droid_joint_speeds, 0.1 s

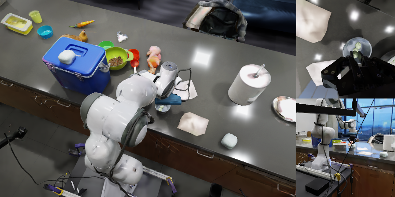R joints -1 -2 -12 -139 -1 138 -28, 468 -106 82, -1 -1 -100, -28 96 -1, 22. Camera -138 -203 1141, 49 16 -86, 32 -95 0

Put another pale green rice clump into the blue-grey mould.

[0.00, 0.01, 0.00, 0.00, 0.00, 0.01, -0.01, 0.75]
